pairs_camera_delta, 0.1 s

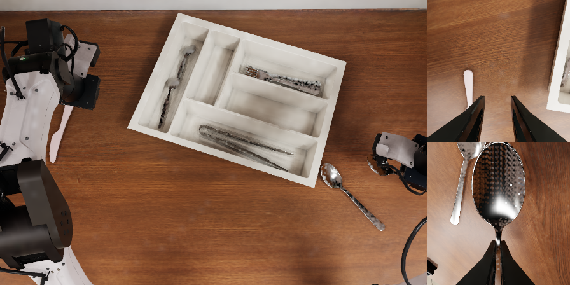R 401 70 853, -3 37 93, 42 -84 35, 6. L -274 -104 878, 3 2 100, 98 19 -4, 34. Camera 903, 2 -34 -94

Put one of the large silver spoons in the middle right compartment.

R: position x=-62 y=-58 z=-1 rotation rx=+4.6 ry=+1.8 rz=+0.9 grip=-6 | L: position x=-61 y=+16 z=+0 rotation rx=+7.3 ry=+2.6 rz=-0.4 grip=+3
